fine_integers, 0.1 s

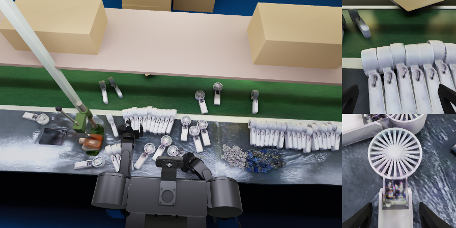R 262 -71 28, 42 46 -78, 73 -69 -1, 57. L 443 239 101, 92 4 -39, 4 -100 -1, 99. Camera -92 -1 1268, 47 1 -88, 5 -100 2
26248,-7100,2772,-25150,-10794,-8740,5749,44252,23867,10088,-25943,-375,-17226,9924

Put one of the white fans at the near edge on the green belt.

25865,-7689,2285,-25247,-10978,-8533,1544,44256,23869,10097,-25938,-375,-17234,9924
